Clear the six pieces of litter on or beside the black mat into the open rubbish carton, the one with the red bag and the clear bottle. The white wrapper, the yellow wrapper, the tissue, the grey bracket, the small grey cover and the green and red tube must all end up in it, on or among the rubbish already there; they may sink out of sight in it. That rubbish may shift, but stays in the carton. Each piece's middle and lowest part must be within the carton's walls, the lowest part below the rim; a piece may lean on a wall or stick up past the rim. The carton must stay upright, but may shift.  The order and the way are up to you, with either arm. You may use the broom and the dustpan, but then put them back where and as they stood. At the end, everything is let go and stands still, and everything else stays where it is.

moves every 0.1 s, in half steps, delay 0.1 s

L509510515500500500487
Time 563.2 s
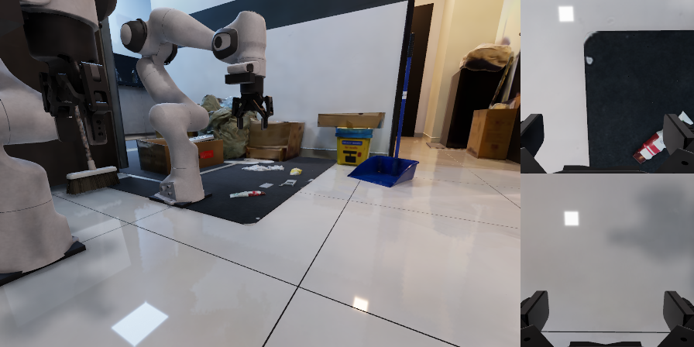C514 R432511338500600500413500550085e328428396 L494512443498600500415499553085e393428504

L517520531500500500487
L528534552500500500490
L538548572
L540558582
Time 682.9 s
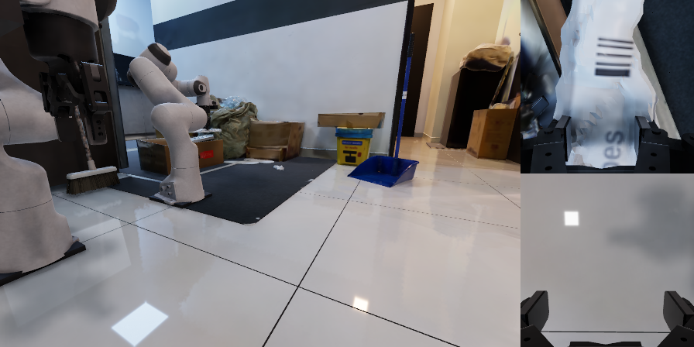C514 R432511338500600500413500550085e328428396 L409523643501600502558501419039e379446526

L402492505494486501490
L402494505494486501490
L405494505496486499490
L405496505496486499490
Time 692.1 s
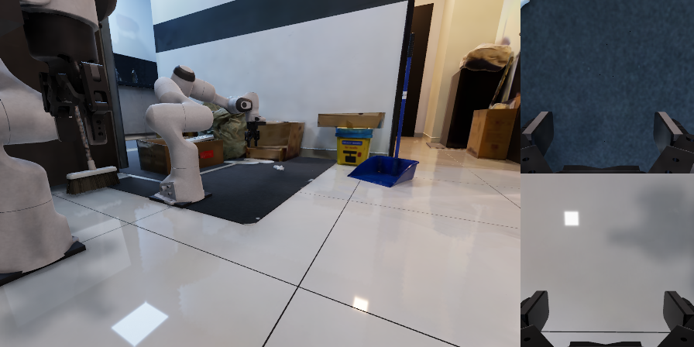C514 R432511338500600500413500550085e328428396 L491549634500600500442500418072e403465556

L595540511499538502500
L594542509499538502500
L594542507499536502500
L592542505499536502500
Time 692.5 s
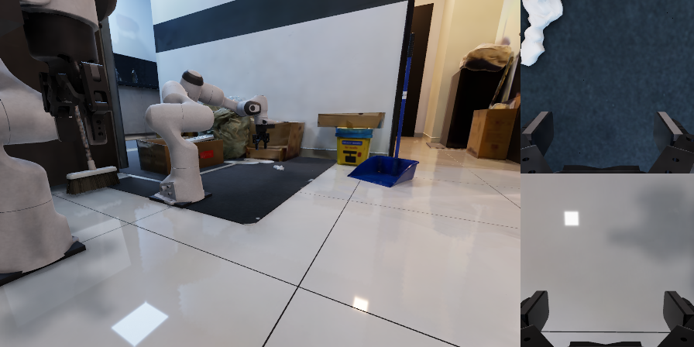C514 R432511338500600500413500550085e328428396 L506554633501600501429501429072e412470560

L592542505498536503500
L591546507498536503500
L588548507499536504500
L584556506499532504500
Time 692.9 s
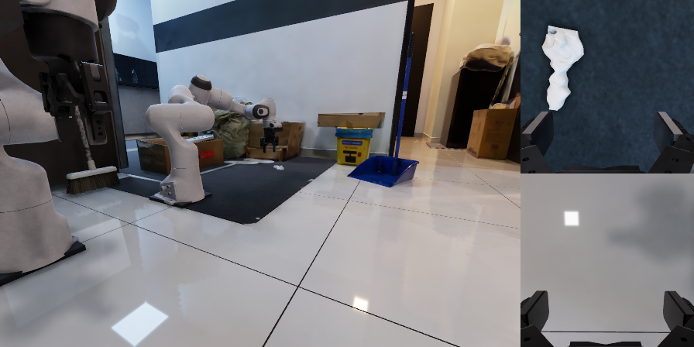C514 R432511338500600500413500550085e328428396 L520559632502600501419502442072e422476563

L572558508499526504500
L554550509499520504500
L540548511498514503500
L529544512499508504500
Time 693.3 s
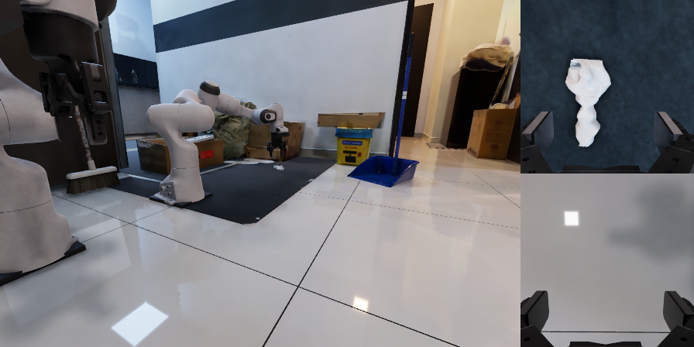C514 R432511338500600500413500550085e328428396 L531566631502600500413502451072e432482564

L521540512499506504500
L519536512499506504500
L518530509500506503500
L517524511500506503500
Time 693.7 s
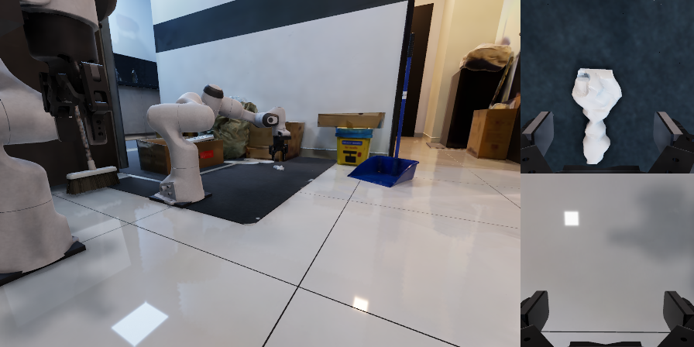C514 R432511338500600500413500550085e328428396 L533571631501600499413501451072e436486565

L514522511502506504500
L513522510503506502500
L511522509503506502500
L511522509502506501500
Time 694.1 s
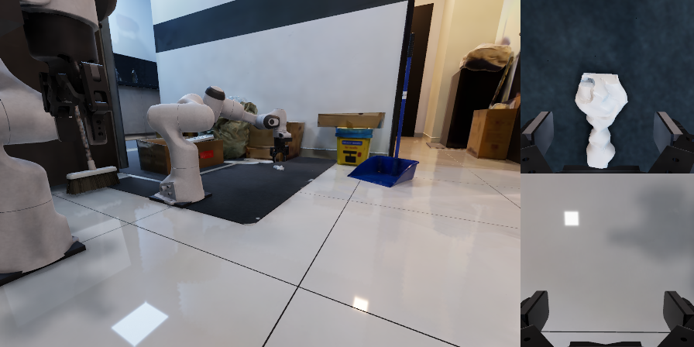C514 R432511338500600500413500550085e328428396 L535574631501600499413500451072e438488565

L510516510502506501500
L511512511502506501500
L509508512503506502500
L509506512503506502500
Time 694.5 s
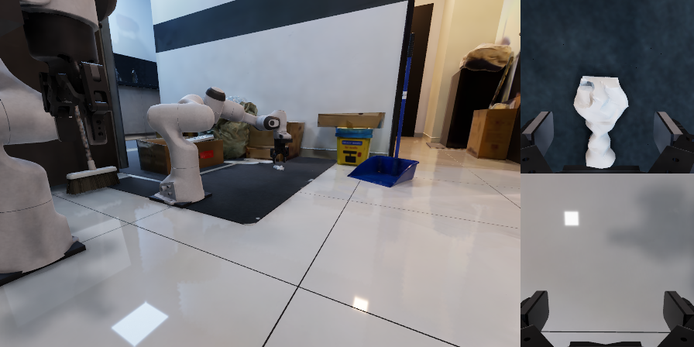C514 R432511338500600500413500550085e328428396 L535576631501600498413500451072e438489565

L508506509503508502500
L508506509503508502500
L507504508503506502500
L505502506
